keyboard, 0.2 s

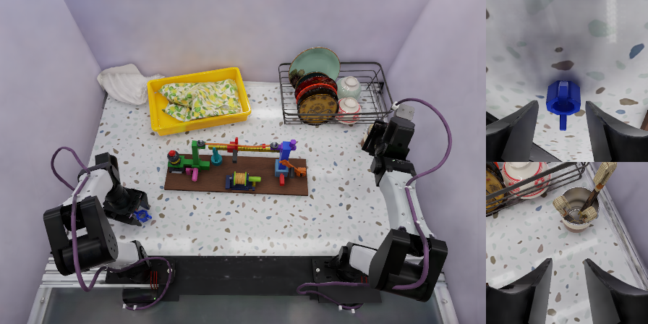R 419 787 513, 32 51 80, 93 1 -37, 35. L -324 940 327, 2 100 -4, 28 4 96, 53. Camera 966, 0 87 49, 100 -1 0

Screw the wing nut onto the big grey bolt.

-
